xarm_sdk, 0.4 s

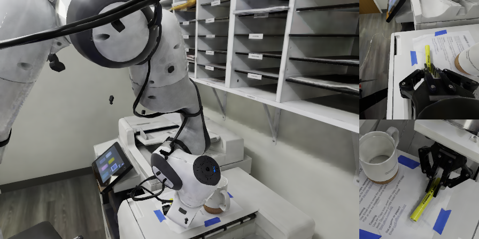R 505 -6 31, 28 53 -80, 88 -48 -1, 17. Camera 11 -465 593, 70 64 -32, 67 -74 -1
arm.set_servo_cartesian([505.3, -5.5, 30.5, -179.5, -36.5, 61.3])
arm.set_gripper_position(164)

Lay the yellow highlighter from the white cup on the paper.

arm.set_servo_cartesian([516.1, -4.9, 21.8, -179.5, -37.2, 60.8])
arm.set_gripper_position(3)
